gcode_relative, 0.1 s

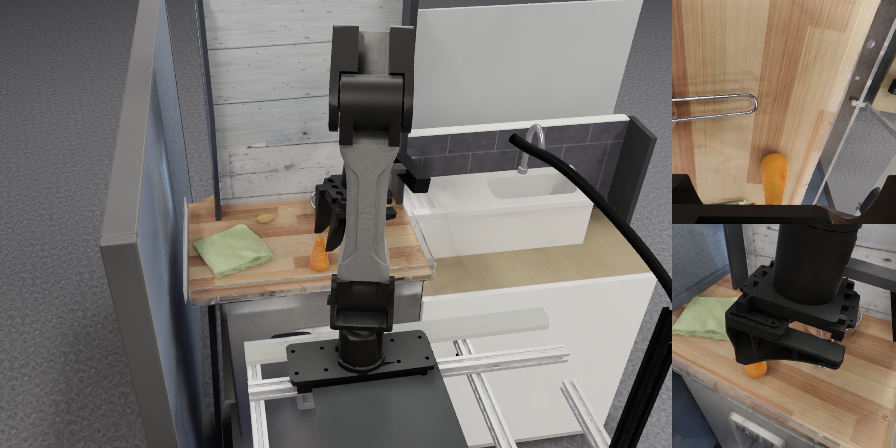R 226 16 68, -8 15 -99, -98 -19 5, 51. Camera -660 148 755, 79 -13 -60, -16 -99 1

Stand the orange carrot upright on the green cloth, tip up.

G91 G1 X-0.5 Y0.6 Z-7.1 A0.0 B0.0 C0.0 S50.5
